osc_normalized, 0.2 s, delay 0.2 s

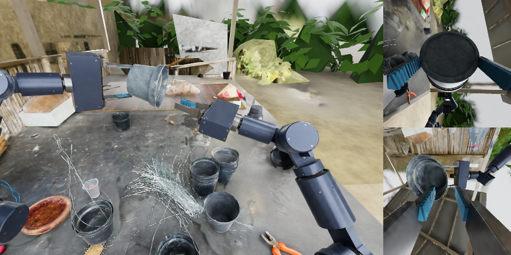R 648 29 563, 36 92 17, -93 36 3, 32. L 736 209 606, 61 -78 -14, -3 -20 98, 92. Base. Camera 142 1 774, 87 0 -50, 0 -100 1

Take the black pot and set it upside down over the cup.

[-0.024, -0.056, -0.012, 0.000, 0.000, 0.000, 0.31, 0.022, 0.302, 0.000, 0.178, -0.033, 0.108, -0.74, 0.000, 0.000, 0.000]
